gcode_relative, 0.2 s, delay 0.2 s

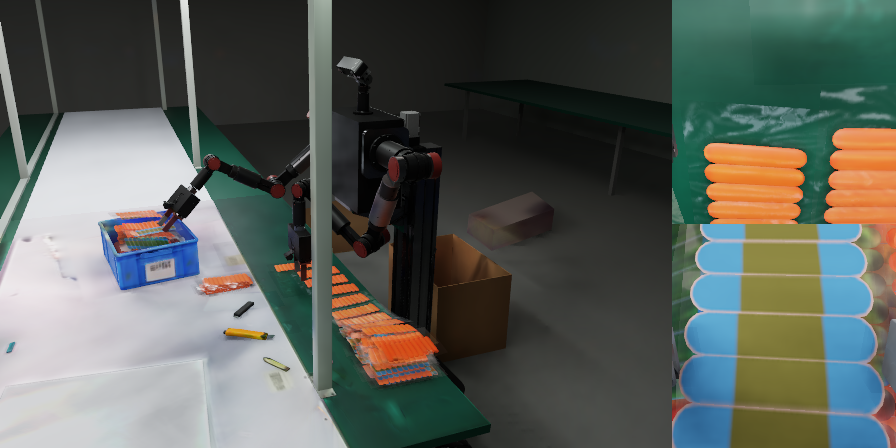R 700 -318 175, 70 10 -71, 14 -99 0, 63. L 295 54 77, 0 0 -100, -3 -100 0, 70. Base. Head 0 48. Camera 846 1812 925, -34 -88 -34, -93 36 0

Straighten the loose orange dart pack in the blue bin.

T1 G91 G1 X0.0 Y0.0 Z0.0 A0.0 B0.0 C0.0 S21.5
T2 G91 G1 X-2.6 Y-1.9 Z-0.4 A0.0 B0.0 C-0.2 S70.0
